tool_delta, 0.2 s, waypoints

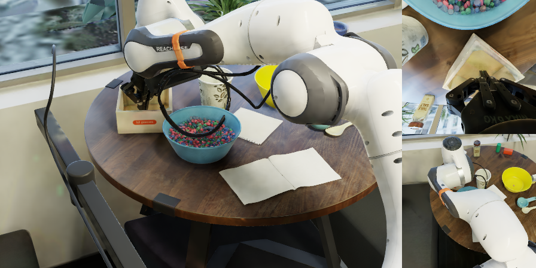R -142 716 1206, -18 96 23, -79 -1 -61, 6. Camera 759, 0 55 83, 100 0 0

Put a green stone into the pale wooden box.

R493496503501500502510
